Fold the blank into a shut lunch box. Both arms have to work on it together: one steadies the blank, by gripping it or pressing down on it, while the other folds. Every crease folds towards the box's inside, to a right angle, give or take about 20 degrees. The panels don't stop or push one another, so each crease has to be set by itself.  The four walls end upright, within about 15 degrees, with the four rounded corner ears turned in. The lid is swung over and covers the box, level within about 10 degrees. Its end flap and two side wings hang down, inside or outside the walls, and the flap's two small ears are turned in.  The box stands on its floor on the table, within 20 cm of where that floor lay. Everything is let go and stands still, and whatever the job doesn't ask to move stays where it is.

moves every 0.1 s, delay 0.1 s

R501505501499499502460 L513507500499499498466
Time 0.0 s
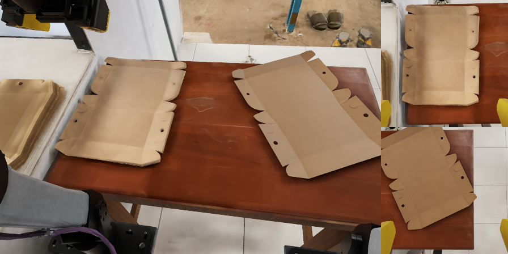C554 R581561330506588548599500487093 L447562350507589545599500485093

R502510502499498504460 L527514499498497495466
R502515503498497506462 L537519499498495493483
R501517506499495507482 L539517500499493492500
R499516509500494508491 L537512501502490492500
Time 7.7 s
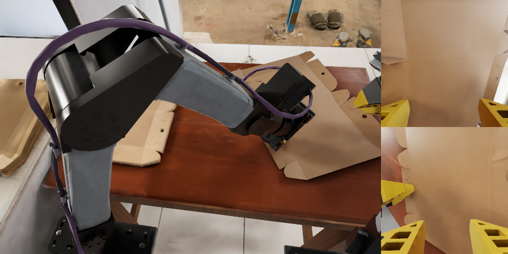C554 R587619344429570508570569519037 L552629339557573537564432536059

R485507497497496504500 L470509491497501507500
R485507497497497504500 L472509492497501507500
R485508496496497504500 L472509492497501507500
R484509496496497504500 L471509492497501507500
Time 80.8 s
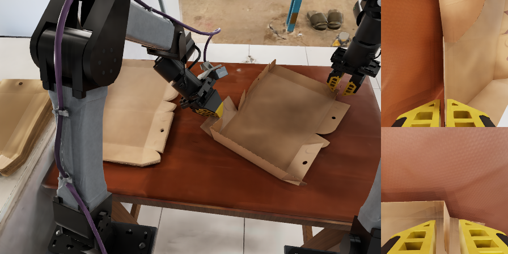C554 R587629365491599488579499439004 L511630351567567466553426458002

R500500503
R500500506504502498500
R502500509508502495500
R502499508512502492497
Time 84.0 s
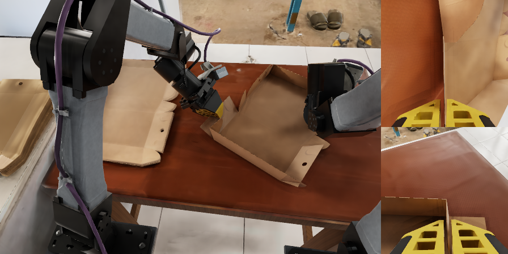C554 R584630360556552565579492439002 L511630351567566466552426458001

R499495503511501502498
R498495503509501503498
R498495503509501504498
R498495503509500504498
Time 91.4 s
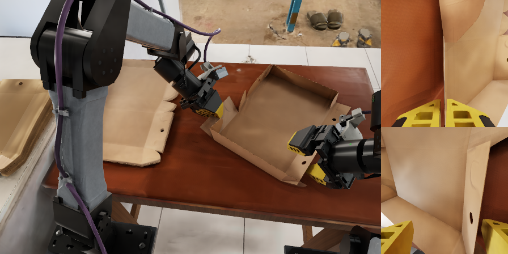C554 R548625317451577542559564451059 L511630351567566466552426458001

R497481522504505499500
R497482523504505499500
R497485522504505499500
R499488521504505499500
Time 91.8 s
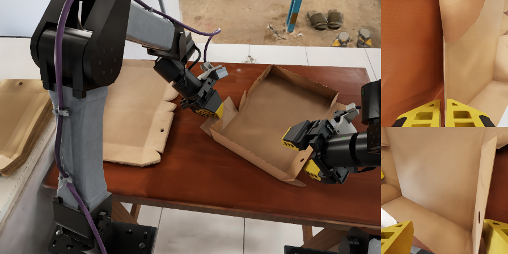C554 R546622319452577541559563450059 L511630351567566466552426458001

R500491520505504499500
R502492518505504499500
R503491517505504499500
R504491516505504499500
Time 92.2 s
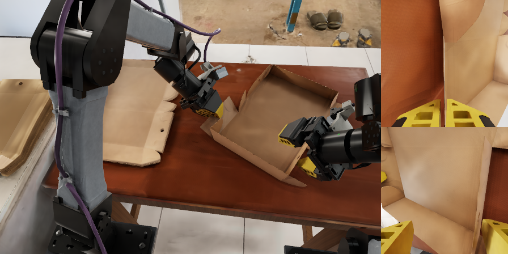C554 R545622320452577542559563450059 L511630351567566466552426458001

R504492515505503499500
R509488501505503499500
R515485488505502499500
R518484478504501499500
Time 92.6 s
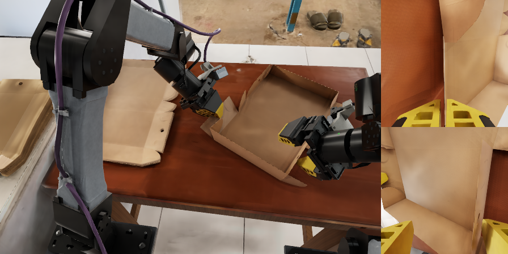C554 R547620320454576545558564451059 L511630351567566466552426458001

R506488464
R490493454497496502500
R482495452497496503500
R474505452495497504500
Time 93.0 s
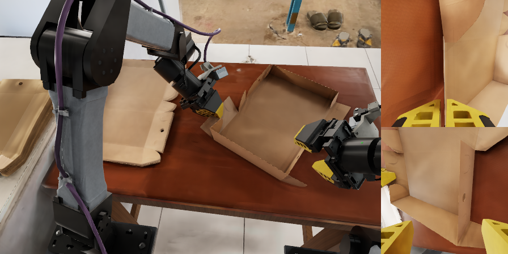C554 R548614311458574553560566456059 L511630351567566466552426458001

R466514453492497505500
R474515465491499504500
R488521480490505503500
R499526493491509501500
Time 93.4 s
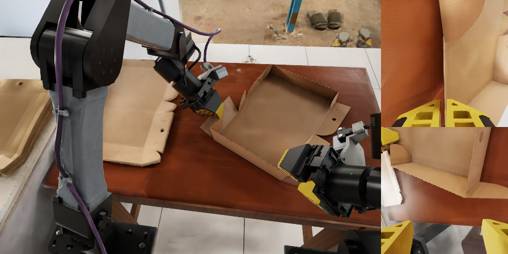C554 R539615302451573548561568460059 L511630351567566466552426458001

R501527501494507500500
R503521510498506500500
R508509524502505500500
R511502532502504500500
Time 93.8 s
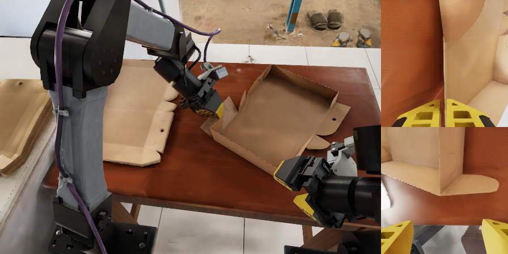C554 R539623301452577543560564452059 L511630351567566466552426458001

R511498535503503500500
R507493535506500500500
R501484536510498501500
R498482536511498501500
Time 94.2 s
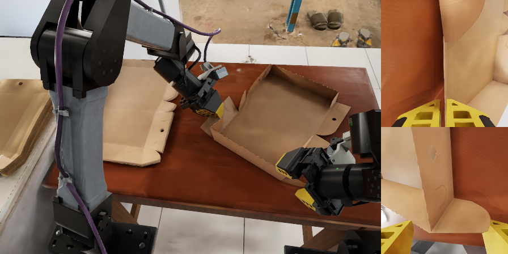C554 R542626307455580540558560446059 L511630351567566466552426458001

R496481532510498501500
R493483527509499501500
R493485521508499501500
R495487517507500501500
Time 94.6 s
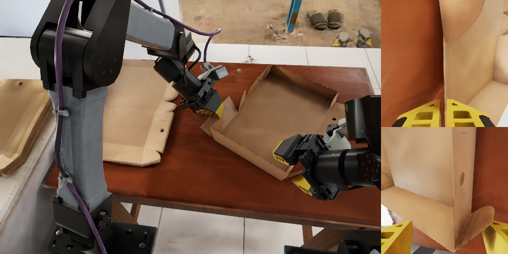C554 R540624312454578542560563450059 L511630351567566466553426458001

R499489515505502501500
R500490513505502501500
R513484509505502500500
R527478505505502500500
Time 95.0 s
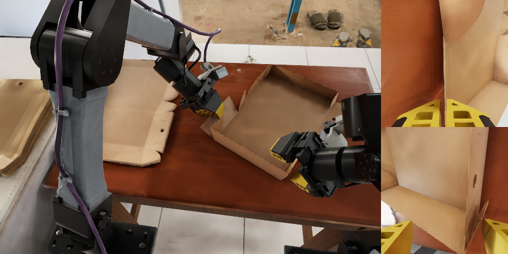C554 R540623313454577543559563450059 L511630351567566466553426459001

R525480503503501500500
R526487502505498500500
R525494502506496499500
R525495504506498500500
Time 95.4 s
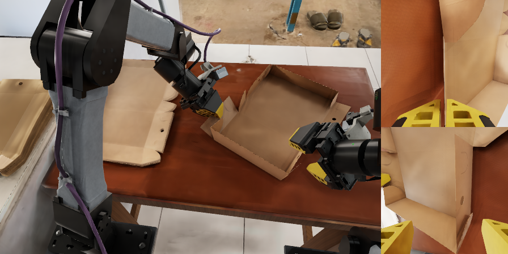C554 R552620316459576550557564449059 L511630351567566466553426459001

R526495510509497498500
R528494515511497498500
R523494515511497498500
R525493522514498496500
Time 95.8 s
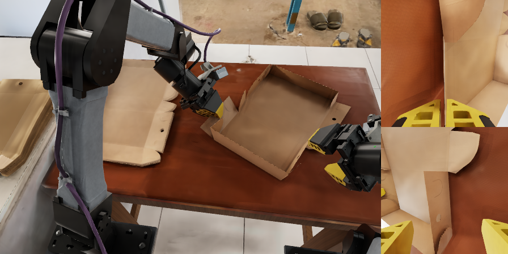C554 R561622317461576553556565448059 L511630351567566466553426459001

R525493526516498495500
R526493526515499496500
R519497525509498499500
R512498525504496502500
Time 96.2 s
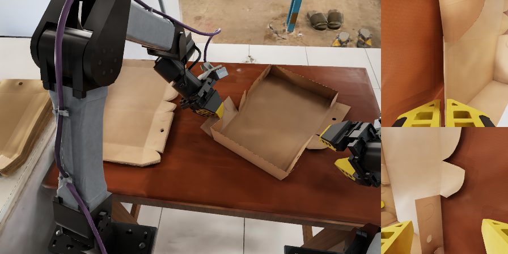C554 R567624321463573557557566451059 L511630351567566466553426459001

R509499524501496504500
R508499521501497504500
R505497515502497503500
R500497512503496502500
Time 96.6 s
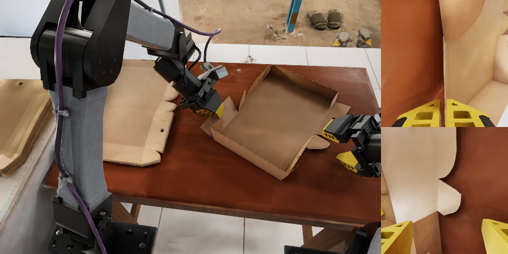C554 R570626326459575553555566449059 L511630351567566466553426459001

R498498511502496502500
R496500511501495503500
R496500512501495503500
R496500512501495503500
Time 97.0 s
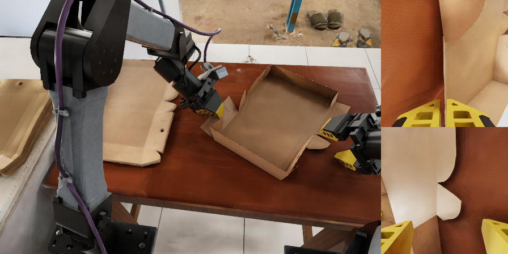C554 R569628327457575550555566448059 L511630351567566466553426459001

R497498510502496503500
R498496508503497502500
R498495507504498502500
R498494507504498502500
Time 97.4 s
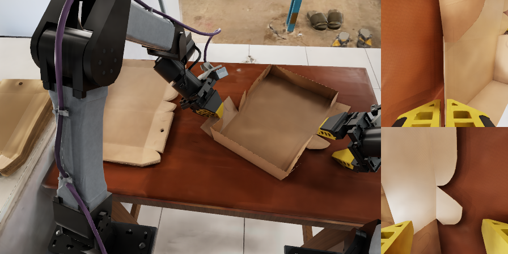C554 R569629328455576548555565448059 L511630351567566466553426459001

R498494506504498502500
R498494506504498502500
R499495505503498501500
R499497504502498501500
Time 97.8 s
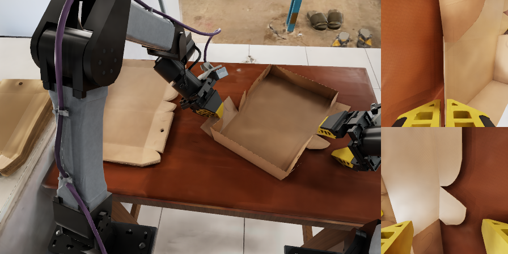C554 R568628329454574549555567450059 L511630351567566466553426459001

R499499502
hold
hold
hold
